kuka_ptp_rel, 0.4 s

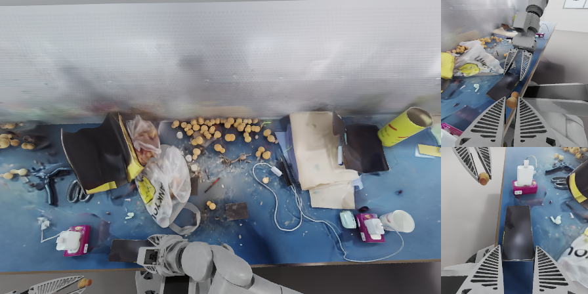R joints -32 -52 -71 -123 43 -48 29, 151 69 45, 5 64 -76, 100 -7 0, 66. L joints 145 58 -46 -122 -38 11 -59, 78 236 121, 33 -75 -57, -91 -40 0, 21. Base. Camera 174 -167 786, 43 -2 -90, -4 -100 0

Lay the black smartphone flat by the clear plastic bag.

R: PTP_REL {A1 0.34, A2 1.94, A3 -1.68, A4 1.11, A5 -1.55, A6 -1.41, A7 -0.30}
R: GRIP(25.1)
L: GRIP(19.9)
